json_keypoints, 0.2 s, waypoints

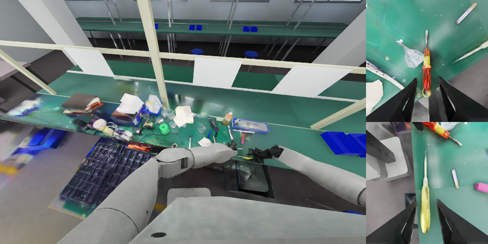R 377 -478 30, 10 39 -91, 97 -25 0, 44. L 420 -296 22, 20 -22 -95, -72 -70 1, 46. Base. Camera 157 62 891, 56 0 -83, -2 -100 -1
{"right": {"points": [364.7, -525.3, 140.3, 346.2, -470.4, 30.4, 408.4, -486.6, 30.6]}, "left": {"points": [396.1, -269.4, 136.1, 396.6, -318.6, 21.8, 444.1, -272.5, 21.3]}, "base": [0.0, 0.0, 0.000]}

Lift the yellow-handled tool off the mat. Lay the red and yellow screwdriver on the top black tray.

{"right": {"points": [365.3, -521.7, 135.3, 346.8, -466.8, 25.4, 408.9, -483.0, 25.6]}, "left": {"points": [396.6, -270.5, 134.1, 396.9, -319.8, 19.7, 444.8, -273.3, 19.2]}}
